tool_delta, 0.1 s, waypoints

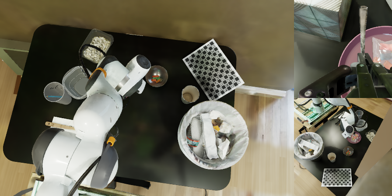R -176 1121 276, -46 87 -16, -34 0 94, 5. Camera 1188, 0 98 22, 100 0 0

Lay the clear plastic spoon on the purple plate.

R493506508501500500495
